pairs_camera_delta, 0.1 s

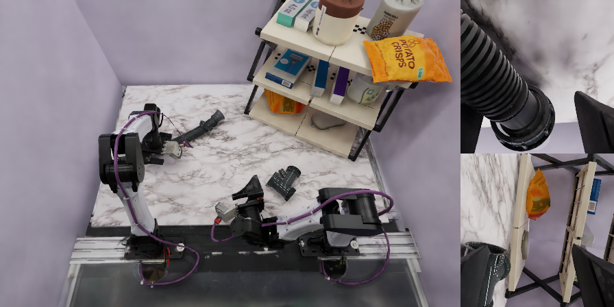R 82 113 885, -18 -75 64, -8 -63 -77, 86. L -335 0 1049, -9 49 87, -15 85 -50, 85. Camera 940, 0 -50 -87

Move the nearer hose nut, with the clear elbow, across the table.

R: position x=+0 y=+0 z=+0 rotation rx=+0.0 ry=+0.0 rz=+0.0 | L: position x=+1 y=-7 z=-9 rotation rx=+0.3 ry=-0.3 rz=-0.4 grip=+1
